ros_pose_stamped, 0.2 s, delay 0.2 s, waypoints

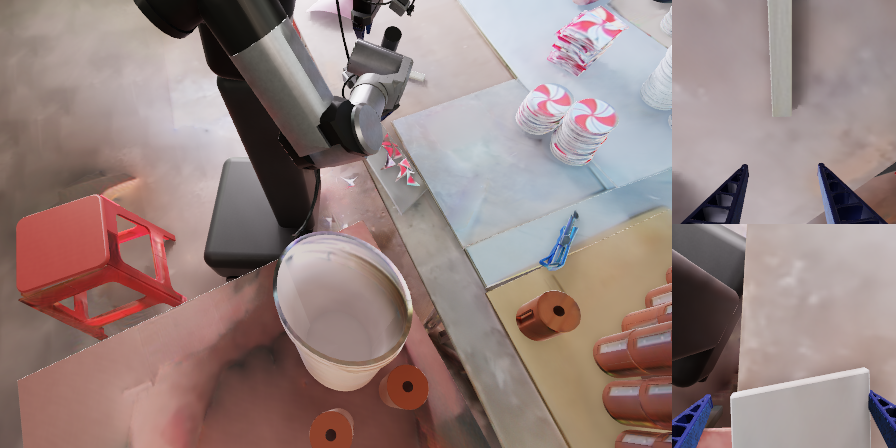R 174 14 13, -17 29 -94, 87 50 0, 103. L 172 265 92, 2 -1 -100, -36 -93 0, 49. Camera 186 -665 850, -7 42 -91, 100 6 -5
right_pose: {position: {x: 0.1737, y: 0.0141, z: 0.0131}, orientation: {x: -0.493, y: -0.853, z: -0.085, w: 0.150}}
right_gripper: {position: 0.1034}
left_pose: {position: {x: 0.1716, y: 0.2649, z: 0.0918}, orientation: {x: 0.983, y: -0.181, z: 0.012, w: 0.004}}
left_gripper: {position: 0.0489}

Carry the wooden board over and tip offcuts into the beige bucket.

right_pose: {position: {x: 0.1959, y: -0.0321, z: 0.0134}, orientation: {x: -0.490, y: -0.855, z: -0.085, w: 0.149}}
left_pose: {position: {x: 0.1718, y: 0.2647, z: 0.0920}, orientation: {x: 0.983, y: -0.185, z: 0.010, w: 0.005}}
left_gripper: {position: 0.0503}
